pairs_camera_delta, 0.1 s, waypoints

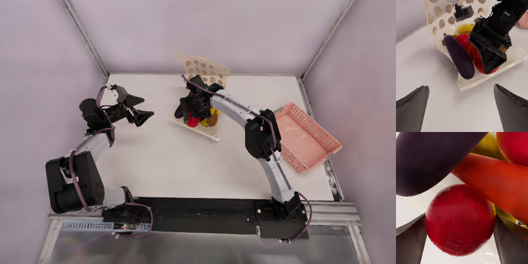R -25 -61 931, -35 19 92, 91 -16 38, 75. L -211 -108 784, 81 -50 30, 58 69 -43, 80. Camera 838, -1 -50 -87

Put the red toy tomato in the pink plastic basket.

R: position x=+10 y=-6 z=-31 rotation rx=+0.5 ry=+2.0 rz=+0.3 grip=-41 | L: position x=+0 y=+0 z=+0 grip=+1
